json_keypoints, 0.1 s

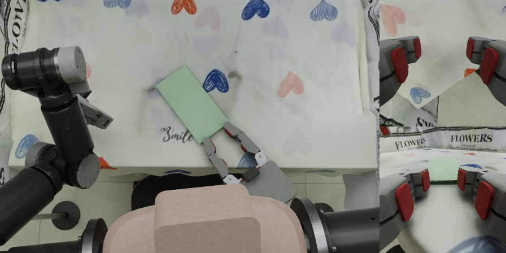R 278 -82 22, 85 50 -16, 50 -87 -1, 57. L 368 246 98, 8 -8 -99, -75 -67 0, 90. Camera 81 16 1173, 19 -2 -98, -11 -99 0
{"right": {"points": [175.7, -141.5, 41.5, 258.8, -48.7, 22.9, 297.3, -115.2, 22.0]}, "left": {"points": [358.0, 255.7, 217.3, 326.7, 209.1, 97.9, 408.6, 282.1, 98.3]}}

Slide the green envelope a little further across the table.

{"right": {"points": [178.4, -140.2, 42.3, 261.8, -48.0, 23.1, 299.6, -113.2, 22.3]}, "left": {"points": [358.0, 255.6, 217.2, 326.9, 209.1, 97.8, 408.5, 281.8, 98.3]}}
